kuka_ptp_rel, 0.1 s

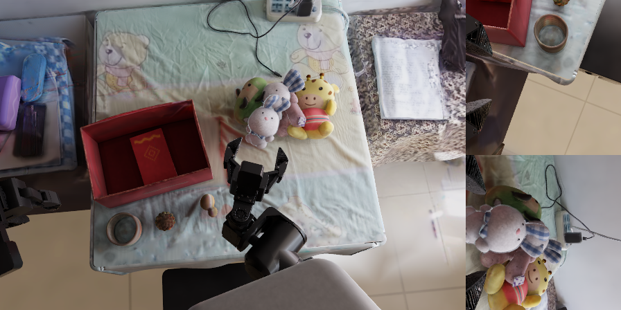R joints 2 -3 40 -103 -19 16 -64, 464 -71 102, 85 -32 -41, -35 -94 1, 92. L joints -88 93 -93 -109 -17 -51 -74, 312 416 211, 0 1 -100, -34 94 1, 55. Camera 179 25 992, 28 -2 -96, -9 -100 0

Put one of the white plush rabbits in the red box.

R: PTP_REL {A1 -1.46, A2 1.48, A3 -0.40, A4 3.04, A5 -0.01, A6 -1.65, A7 -0.32}
L: GRIP(55.6)
